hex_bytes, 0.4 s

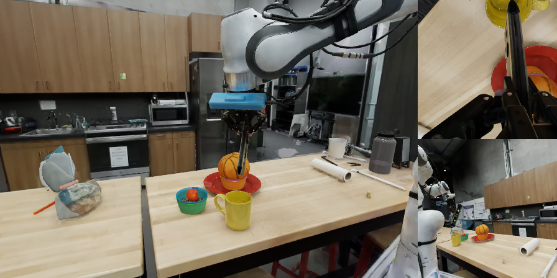R 110 161 650, 13 95 29, -91 0 41, 15. Camera 451, 0 24 97, 100 1 0

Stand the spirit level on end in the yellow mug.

8B98089737F46DE7E6FFF
